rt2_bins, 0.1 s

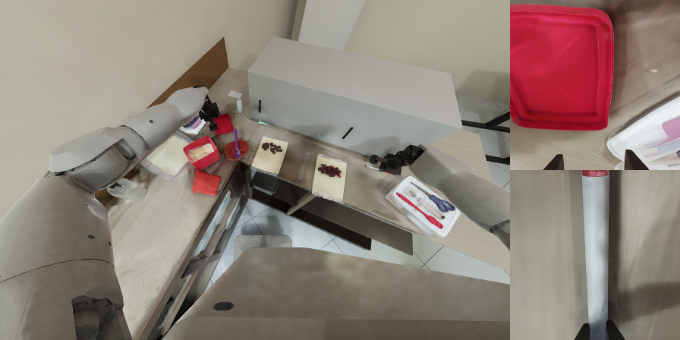R 516 -640 17, 13 -14 -98, 93 -33 17, 8. L 779 317 132, 35 8 -93, -34 94 -5, 31. Base. Camera 161 63 741, 43 1 -90, 1 -100 -1

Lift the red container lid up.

0 128 128 128 128 128 128 255 129 130 127 131 130 129 164 128 128 128
